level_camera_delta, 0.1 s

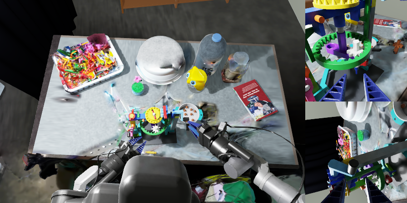R 194 1050 347, -53 43 73, 18 90 -40, 32. L -26 1143 296, 68 23 70, 72 0 -70, 29. Camera 1326, 2 91 40, 100 -2 0

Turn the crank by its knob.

R503498502497502503501 L500500500500500500501
